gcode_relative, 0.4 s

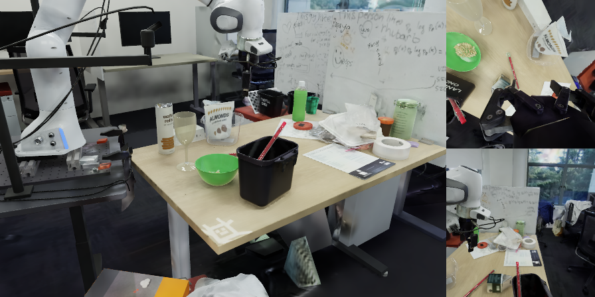R 673 -48 260, 5 24 -97, 42 88 24, 89. Camera 189 -1250 561, 29 88 -39, 95 -31 0

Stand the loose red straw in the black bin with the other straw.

G91 G1 X44.3 Y-32.4 Z-76.1 A-6.9 B-0.9 C4.4 S88.9
